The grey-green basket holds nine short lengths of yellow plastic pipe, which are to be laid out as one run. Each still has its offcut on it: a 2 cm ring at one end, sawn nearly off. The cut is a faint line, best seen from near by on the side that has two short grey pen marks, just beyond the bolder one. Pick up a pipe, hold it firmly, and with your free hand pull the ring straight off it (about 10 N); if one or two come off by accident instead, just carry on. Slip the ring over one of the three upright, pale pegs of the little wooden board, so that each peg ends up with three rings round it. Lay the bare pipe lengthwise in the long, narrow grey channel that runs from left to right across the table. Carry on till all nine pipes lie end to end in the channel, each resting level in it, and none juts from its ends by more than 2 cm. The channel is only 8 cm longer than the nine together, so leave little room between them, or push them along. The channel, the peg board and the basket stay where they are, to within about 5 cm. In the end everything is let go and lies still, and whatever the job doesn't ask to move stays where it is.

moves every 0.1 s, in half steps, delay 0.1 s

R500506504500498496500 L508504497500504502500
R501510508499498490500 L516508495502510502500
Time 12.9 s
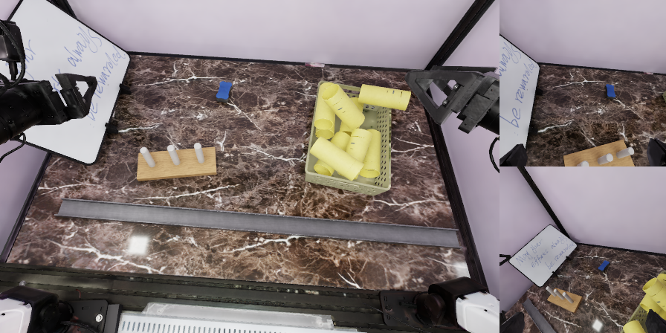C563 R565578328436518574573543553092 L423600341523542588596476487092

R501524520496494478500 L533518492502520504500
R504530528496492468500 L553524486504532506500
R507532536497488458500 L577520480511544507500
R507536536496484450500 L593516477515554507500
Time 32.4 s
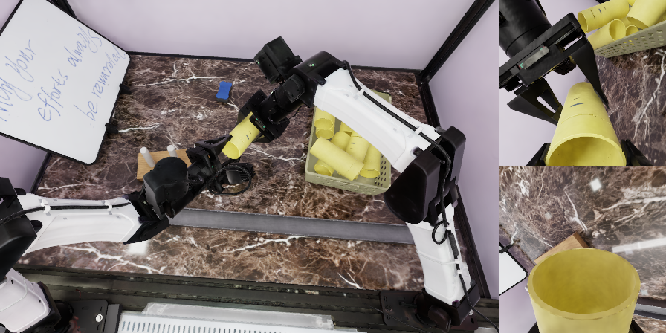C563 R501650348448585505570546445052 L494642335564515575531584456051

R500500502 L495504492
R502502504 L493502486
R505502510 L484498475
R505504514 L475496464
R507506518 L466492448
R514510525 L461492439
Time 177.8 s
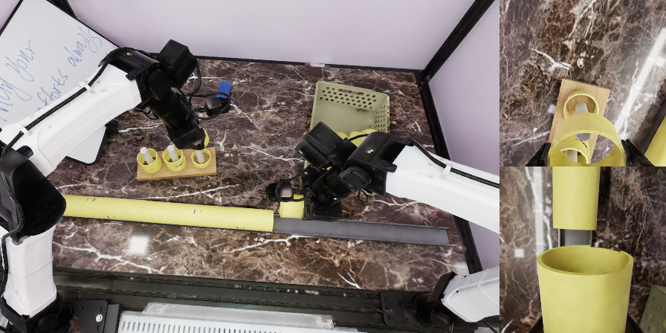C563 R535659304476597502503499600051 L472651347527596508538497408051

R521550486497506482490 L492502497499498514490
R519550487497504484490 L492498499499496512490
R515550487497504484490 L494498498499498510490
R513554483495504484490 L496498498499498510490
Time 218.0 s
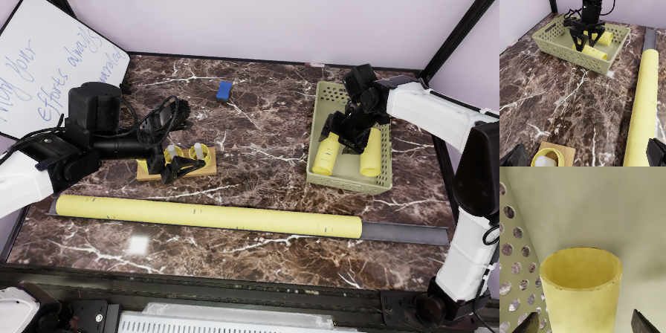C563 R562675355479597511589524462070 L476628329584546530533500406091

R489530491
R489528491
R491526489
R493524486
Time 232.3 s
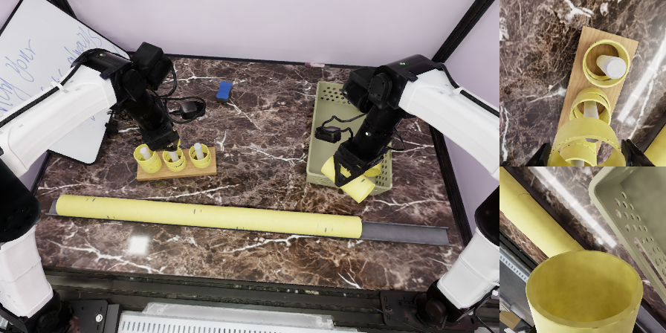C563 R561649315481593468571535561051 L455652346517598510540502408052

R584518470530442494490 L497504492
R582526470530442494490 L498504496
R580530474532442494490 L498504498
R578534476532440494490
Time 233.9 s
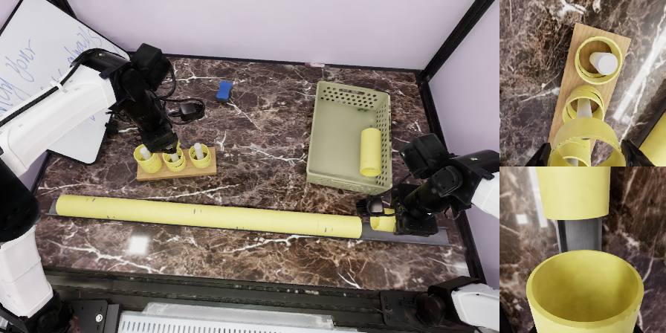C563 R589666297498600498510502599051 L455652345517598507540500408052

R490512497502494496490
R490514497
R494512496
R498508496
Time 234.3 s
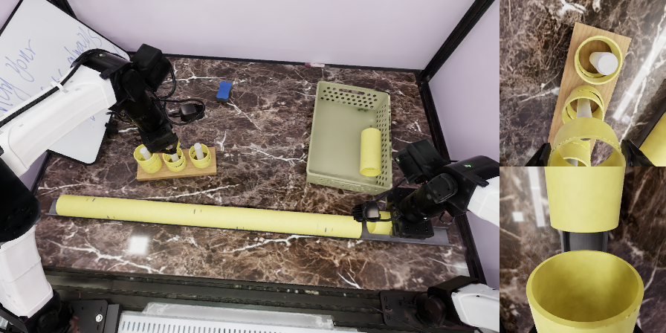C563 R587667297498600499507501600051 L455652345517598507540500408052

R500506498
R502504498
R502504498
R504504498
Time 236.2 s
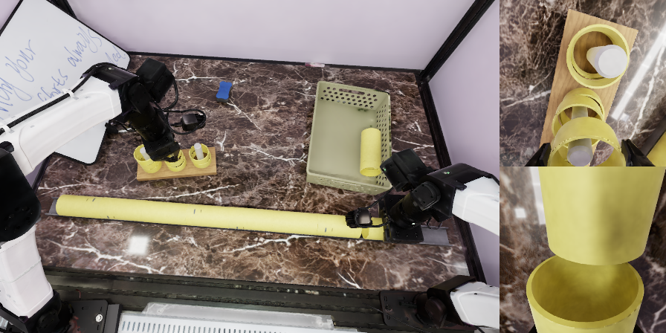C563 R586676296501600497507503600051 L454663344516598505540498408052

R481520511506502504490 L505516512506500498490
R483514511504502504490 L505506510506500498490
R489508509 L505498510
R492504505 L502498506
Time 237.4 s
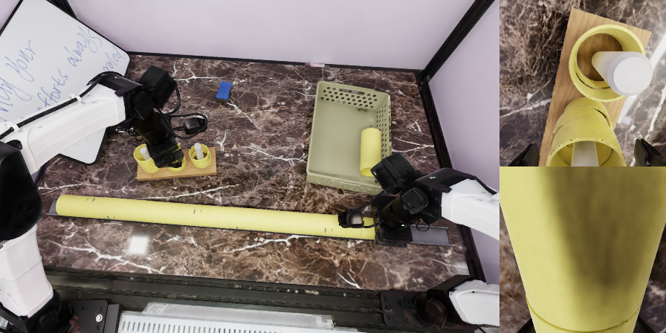C563 R584679297500600499508501600064 L455665345517598507540500408073

L502494502
R500486500 L502484502
R500474500 L502474502
R498442502500504500500 L502452502502500498500
R498414502500508500500 L504434502
R497394514502520498500 L510422493505502490500
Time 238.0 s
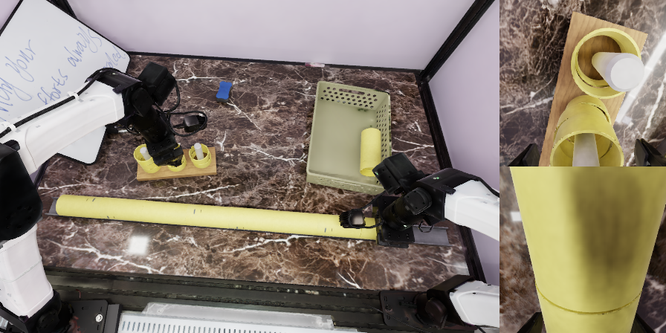C563 R583674297500600500509500600064 L455661345517598507540500408073

R501390514504528498500 L517412485509502481500
R507412518500540494500 L526414472512502467500
R512434523497548490500 L538412465517504457500
R513456535499554490500 L547420460518504449500
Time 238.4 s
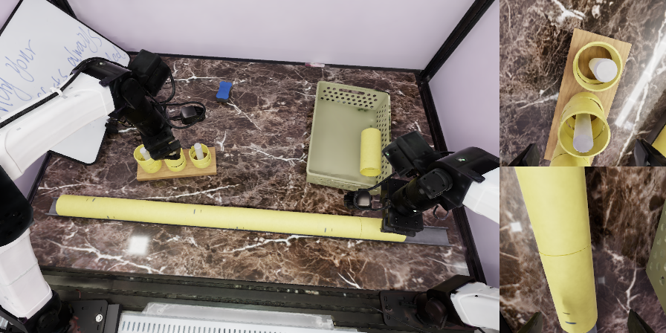C563 R582660301498600504524497597064 L456651343525596512539501408073

R513472547499558488500 L558428466520506442500
R516480555503562488500 L562434473522506440500
R515478561505562490500 L566434475524506438500
R517476565509564489500 L568428477525506436508
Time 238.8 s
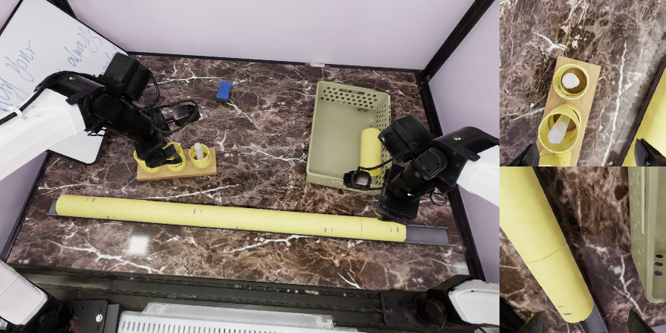C563 R582658309504600502551496586064 L461644336548586519538499408074

R515476567509564489500 L571422479525508434508
R515478567509564489500 L573416479527508434511
R517478567507562489500 L574416474527510434506
R519478567507564487500 L570420473526510438508
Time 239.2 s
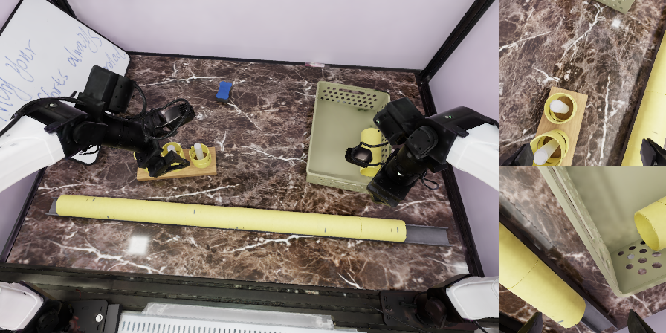C563 R582656316507600503570493571064 L466639332565571526538499408086

R519476565507564487500 L566420475526510442505
R519478563509564487500 L555426484522510450505
R520480561509562487500 L545434487519510458500
R520478561507562487500 L533448492516508471500
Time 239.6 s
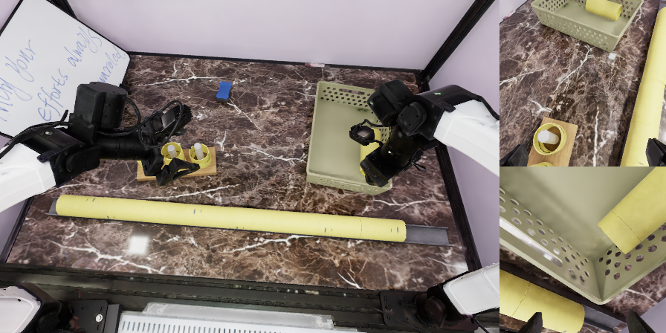C563 R582655325511599503587488548064 L472633330578555530536499407091

R521478565507564487500 L525460490511508479500
R523480565507564487500 L521468488509508485500
R524480560507564485500 L517472489507508487500
R526480554505560486500 L515474487507508489500
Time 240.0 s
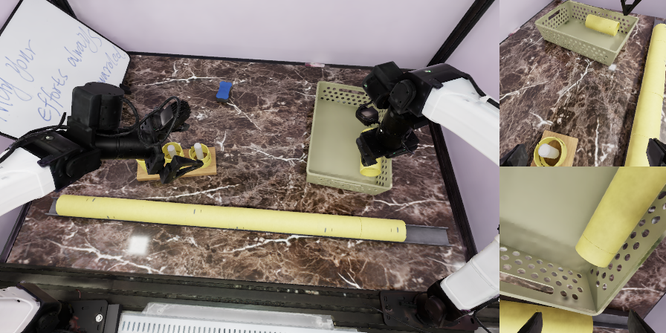C563 R582653335515599502596485522064 L474631330581550531536499407091

R524480548505554486500 L515476487505508490500
R525482538505548488500 L513480489505506492500
R526484528503540488500 L507486491504504494500
R526484522503534488500 L504494496
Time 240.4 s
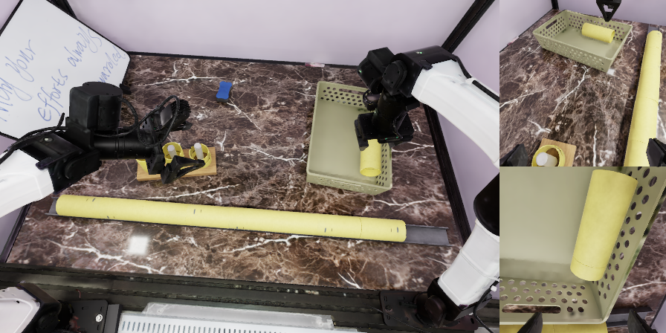C563 R582652341518598501598482499064 L476628329584546530533500406091

R524486522503530490500
R524488522501526490500
R523488518501520490500 L498504502
R524488520501520490500 L498504502
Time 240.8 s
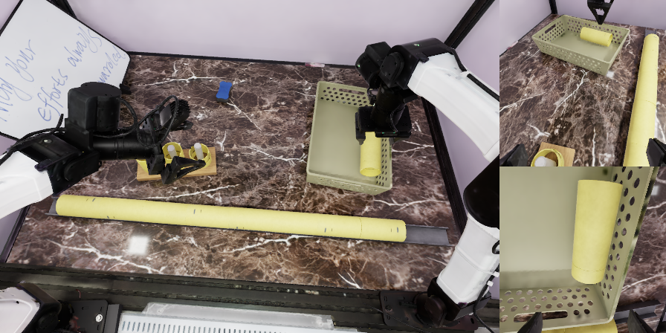C563 R582651344519598499597481488064 L476628329584545530533500406091

R523488518501520490500 L498504502
R523488516501516490500 L498504502
R525490512501512490500 L498504502
R525490506501506490500
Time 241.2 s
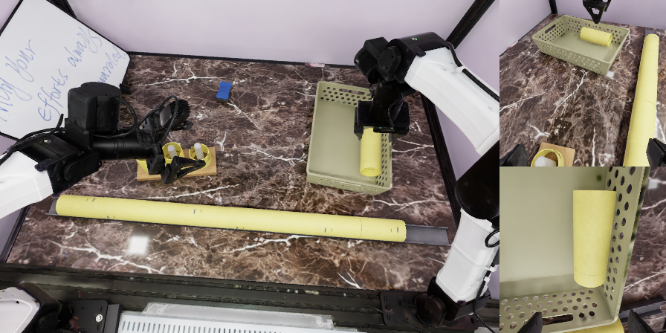C563 R582651346520598498596480481064 L476628329584545530533500406091

R525490506501504492500 L498504502
R523490508501504492500
R523490506501504492500
R521492507501502492500
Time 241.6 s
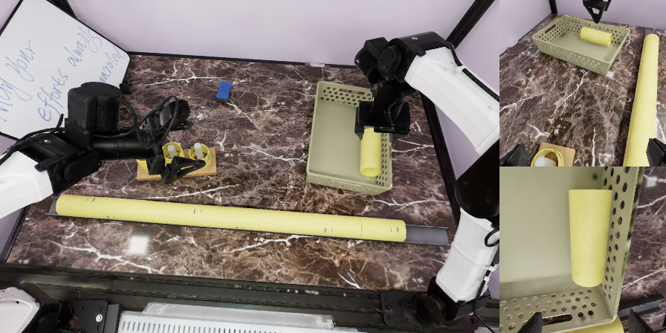C563 R583650346521598498596479480064 L476628329584545530533500406091

R514496503
R506500502
hold
hold
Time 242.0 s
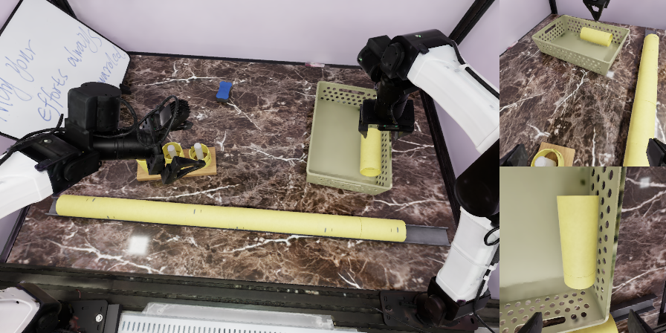C563 R585650346524597498595476479064 L476628329584545530533500406091

hold
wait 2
R495504510
R492508523
R491526537
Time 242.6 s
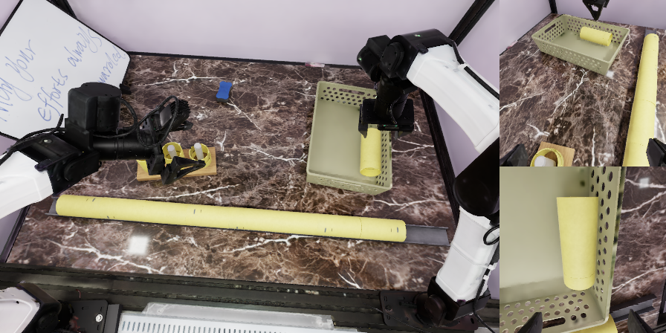C563 R585650348524597499595476479064 L476628328584546529533500406091

R493544543496500502500
R502568534
R508582529
R509566519498500502500
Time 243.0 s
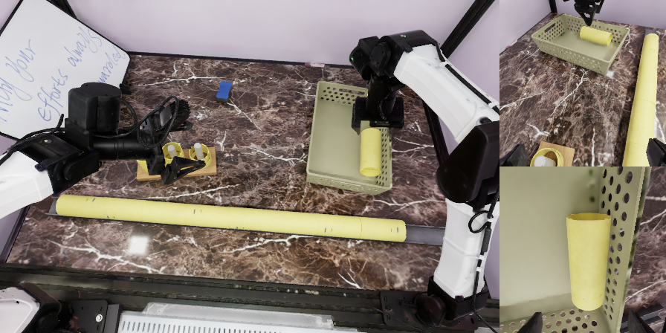C563 R585658353525597496595475479064 L476628329584546529533500406091

R509572509
R508574505
R510572497
R510564501
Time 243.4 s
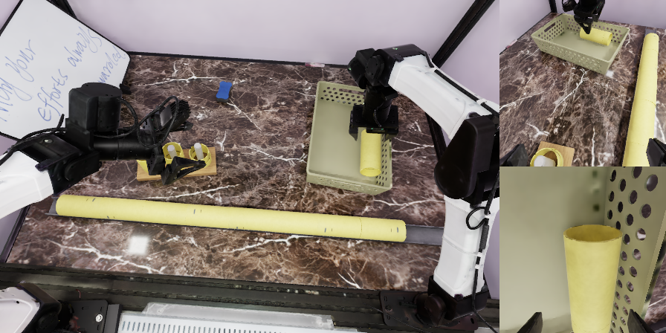C563 R587668353525597494594474479064 L476628329584546529533500406091

R508554505
R506548506
R504544502
R504538502
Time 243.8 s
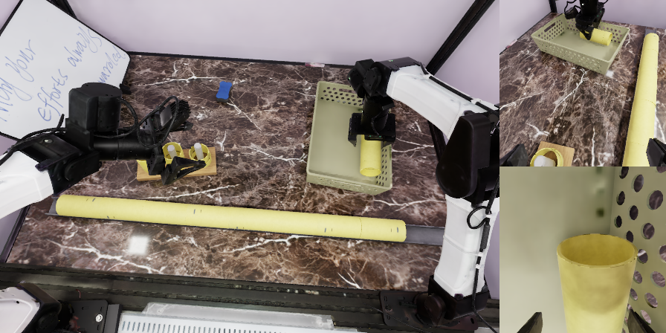C563 R588673354524597496594475478064 L476628329584546529533500406091

R504536498
R502532498
R502532496
R502532494
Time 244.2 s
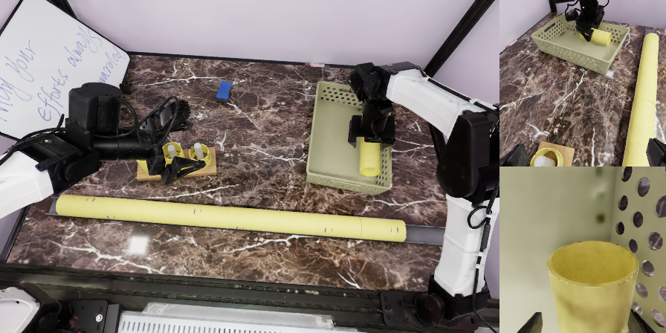C563 R589676355525597497594475478064 L476628329584546529533500406091

R501528492
R501524490494498502500
R503518492
R505516492
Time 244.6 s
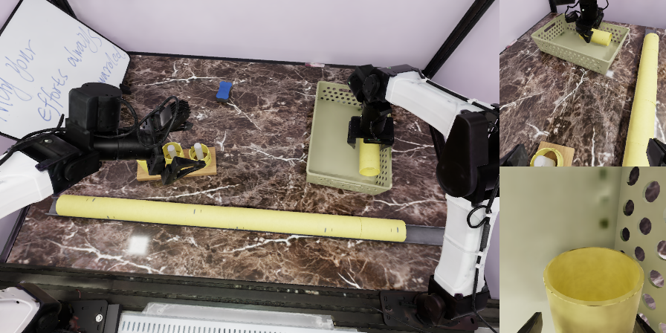C563 R589677355525597497594475478064 L476628329584546529533500406092

R507512491496498502492
R507510491496498502492
R505512492496498502492
R501512490
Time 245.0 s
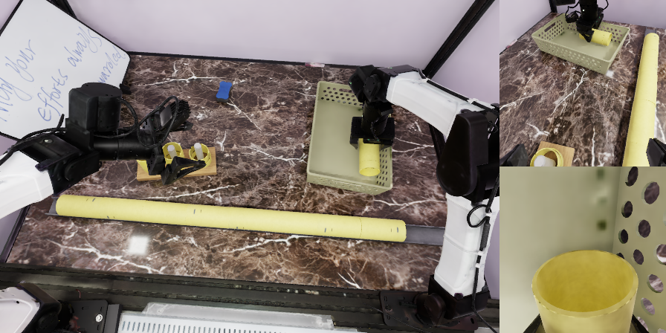C563 R590677355525597496594475478056 L476628329584546529533500406092

R499512490
R499512490
R499512490
R499510492
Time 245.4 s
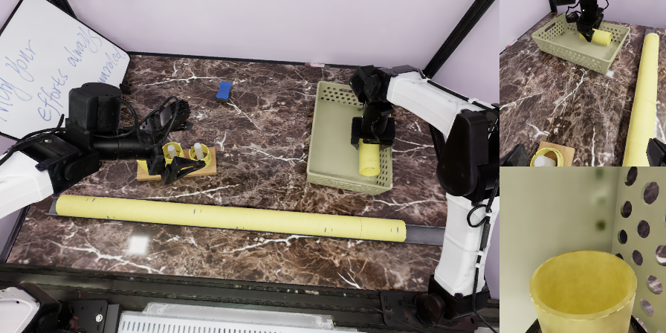C563 R591678354525597496595475479055 L476628329584546529533500406092

R498506494
R498502498
hold
hold
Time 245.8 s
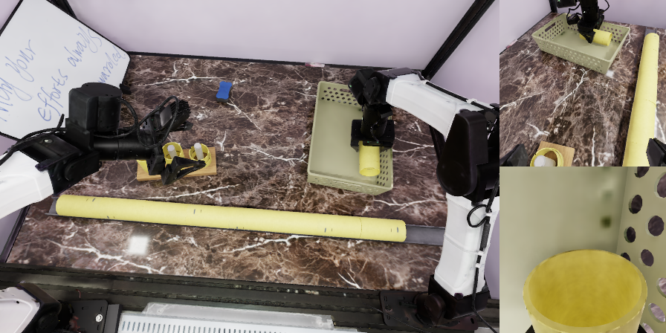C563 R591679354525597495595475480055 L476628329584546529533500406092

hold
hold
hold
hold
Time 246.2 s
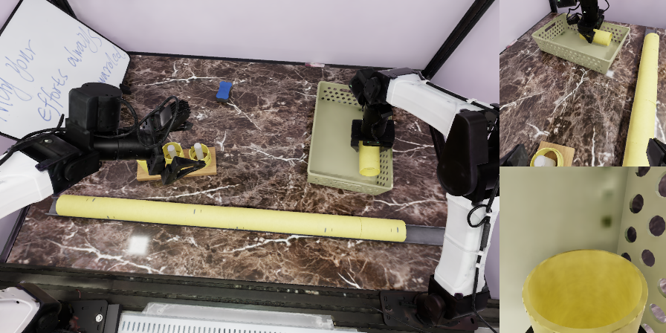C563 R591679354524597495595475480055 L476628329584546529533500406092

R498498500500500500460
R498498500502500500460
R500498500502500500460
R500498500502500500460
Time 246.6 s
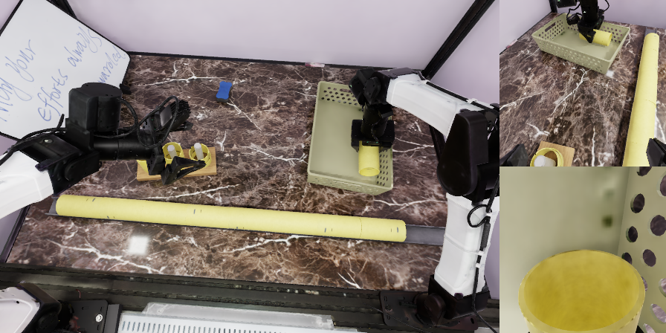C563 R590679353524597495595476480051 L476628329584546529533500406092

R500498500502500500460
R500490500
R500482500
R502462500500500502490
R502440502
R490412501501504508490
R478390506503508514490
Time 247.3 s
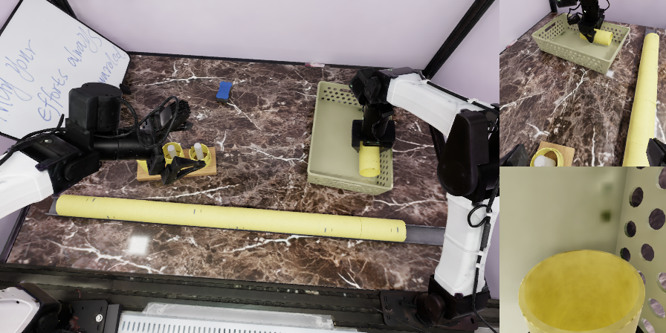C563 R590677353523597493595476480051 L476628329584546529533500406092

R480404505505508514490
R464408497503510518490
R447414488500512522490
R437418491502514524490
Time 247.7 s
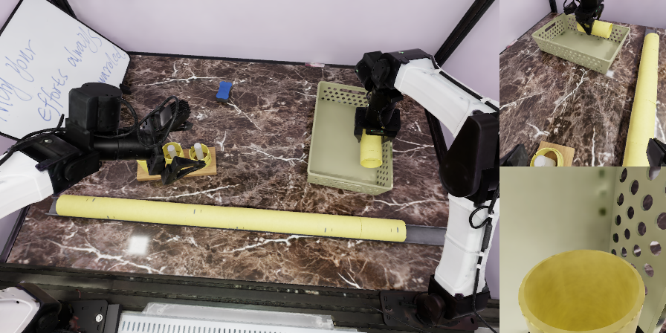C563 R587666354516599494596483477051 L476628329584546529533500406092

R423424490502516528490
R408440483498514528490
R394442482498514530490
R419454486498512522490
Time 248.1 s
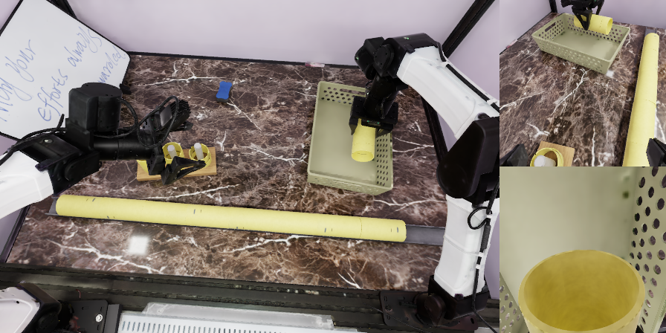C563 R576658354503600495596495471051 L476628329584546529533500406092

R419466486496514522490 L504502498502498500500
R417478484492514523490 L506502498506496502500
R403480485490516527490 L508504497508496503500
R419488488491512521490 L508504495506498502500
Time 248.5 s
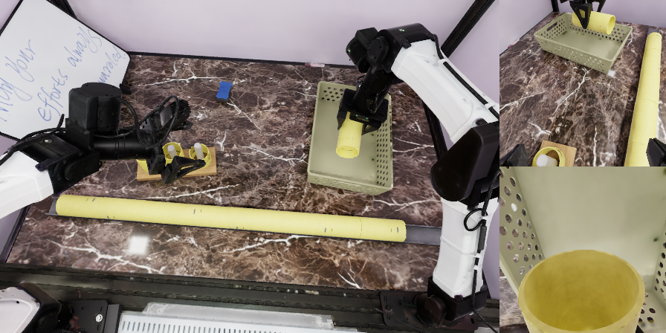C563 R565653353493600495594505466051 L476628329583546531535502406092

R415490484489512521490 L511508491510496503500
R413490484490514523490 L513512489516492505500
R399486487490516527490 L519518487521490507500
R415490488492512523490 L513512487516490505500
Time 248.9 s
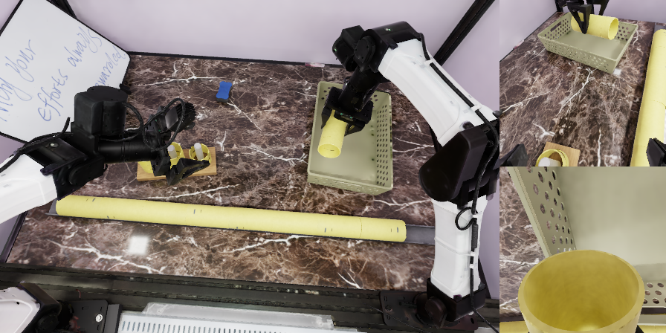C563 R554652352483598493591513461051 L478631328581547535536507407092

R411490488490512525490 L512502493522488504500
R407490489490514525490 L512498495529484506500
R395486494490516529490 L517502491533482508500
R411488492492512525490 L513502491527486506500
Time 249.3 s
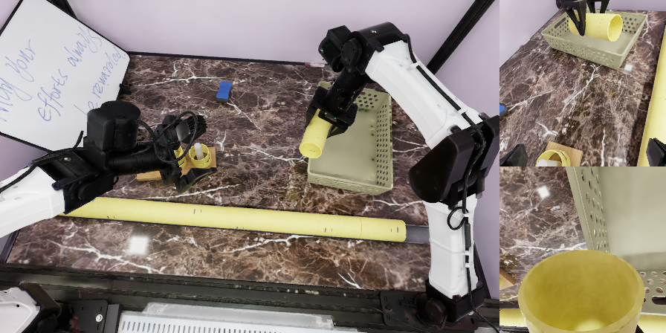C563 R543652350473596490587520455051 L481633326577548543540517410092

R407490491492512525490 L510500497529484506500
R403492493492514527490 L508498503531482506500
R390494498494516531490 L514502497535480507500
R408494499496512526490 L510500497528486504500
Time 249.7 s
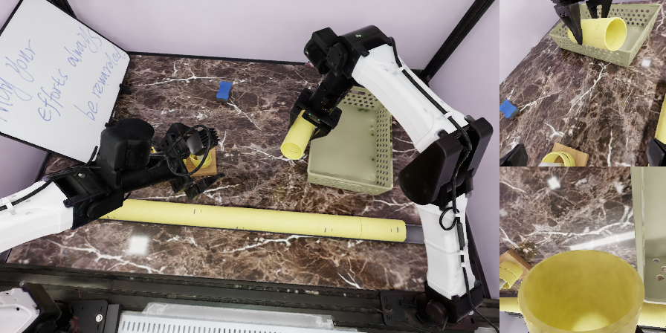C563 R532651348464593488583525450051 L484634325572546552544529415092

R404496499496512528490 L506502504529484506500
R402504499492512529490 L505506510529480506500
R396510498490514529490 L511512507531480508500
R409514495490510525490 L508516503525484508500
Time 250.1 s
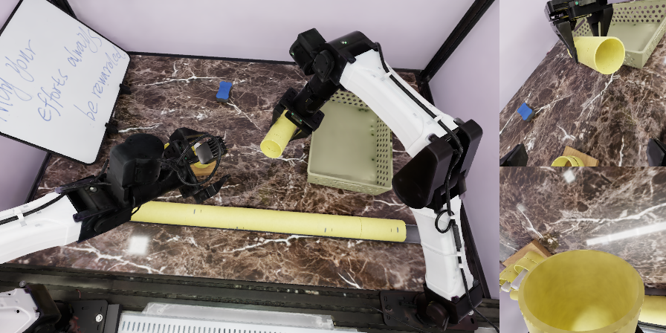C563 R520651348454588490577534445051 L487634325567541562548541422092

R413514494492510523490 L501514508523484508500
R423512496491510521490 L497506512522486504500
R430510499493510521490 L499504510520488505500
R436510499493508521490 L500510504516490505500
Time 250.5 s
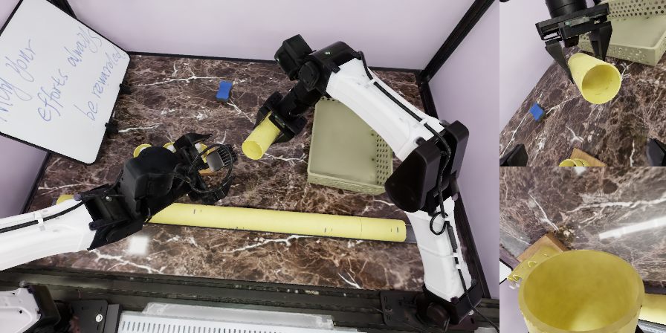C563 R511652347447585491571538441051 L488636326562537569550550429092

R442510496493504519490 L498508502514490505500
R450504498495502516490 L498506500512492503500
R454500497495502514490 L496508500510494501500
R456504495495502512490 L496510500508494501500
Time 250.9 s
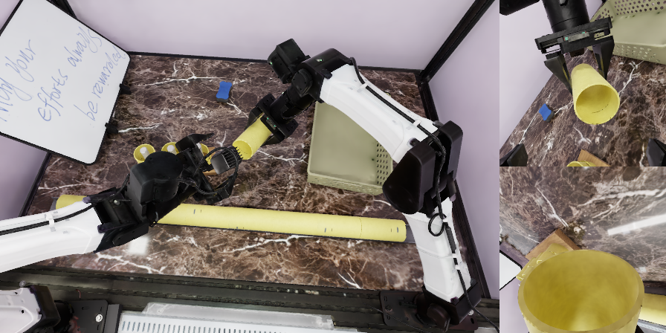C563 R506653347443582491568540438051 L489635327559534573551555433092

R456506495495502512490 L496512498508496501500
R455506493495500512490 L498512498508496503500
R459506493495500512490 L498510496508496501500
R465506493495498510490 L498510494506496502500
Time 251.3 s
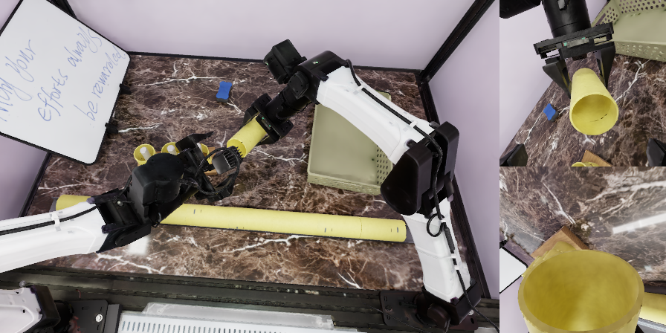C563 R503653347441580492565542437051 L489636328557533575551557436092

R471508494497498508490 L497508492
R475506494497498508490 L497510492
R475506494497498508490 L497510492
R477504492496498506490 L498510494
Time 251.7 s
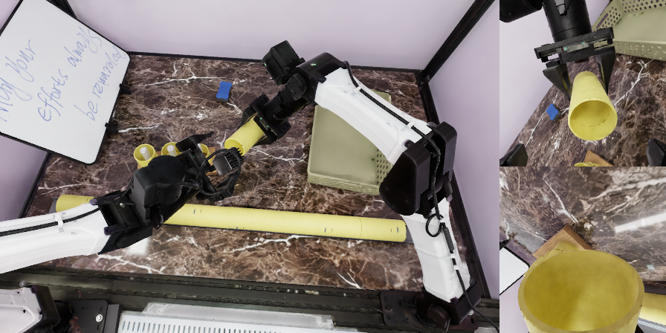C563 R502654348441580492565542436051 L489636327556532576552558437092

R477500492497496508490 L498506496
R479500493498496506490
R484500497
R492498501
